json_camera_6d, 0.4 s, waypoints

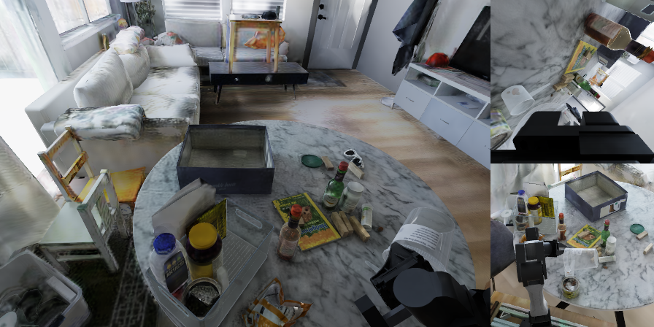R 323 179 502, -5 -16 99, -56 -81 -16, 5. Camera 583, 5 -79 -62
{"arm": {"position": [0.323, 0.179, 0.502], "rotation": [-0.824, 0.564, 0.048, -0.564, -0.810, -0.160], "gripper": 0.005}}

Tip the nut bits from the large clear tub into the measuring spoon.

{"arm": {"position": [0.321, 0.189, 0.503], "rotation": [-0.793, 0.594, 0.137, -0.610, -0.774, -0.171], "gripper": 0.000}}
